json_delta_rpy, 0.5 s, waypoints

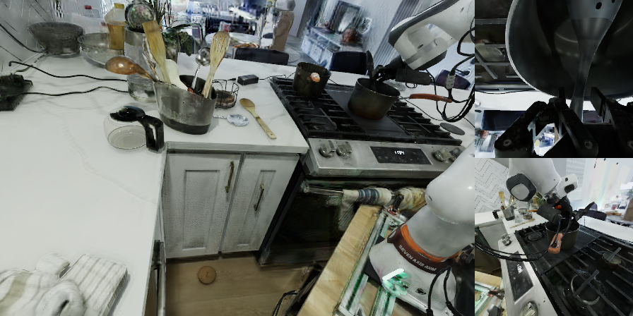R 378 -630 162, 46 -44 -77, 68 73 -1, 36. Camera 214 620 451, 43 -65 -63, -74 -65 16

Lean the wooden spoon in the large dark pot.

{"arm": {"position": {"x": -27.8, "y": 81.0, "z": 93.2}, "rotation": {"roll": 0.7, "pitch": 0.3, "yaw": -0.2}, "grip": 0.42}}
